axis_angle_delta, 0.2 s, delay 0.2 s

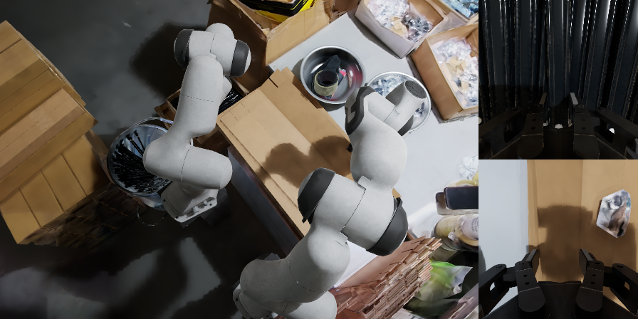R 529 -26 94, -27 -1 -96, -96 -3 27, 51. L 267 579 -235, 0 0 -100, 6 -100 0, 25. Camera -32 -59 1249, 16 21 -96, 79 -62 0

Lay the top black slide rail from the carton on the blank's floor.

right position: 0.0 0.0 0.0; gripper: 5.1
left position: 0.0 0.0 1.2; rotation: -0.90 -0.44 0.00 0.1; gripper: 0.0
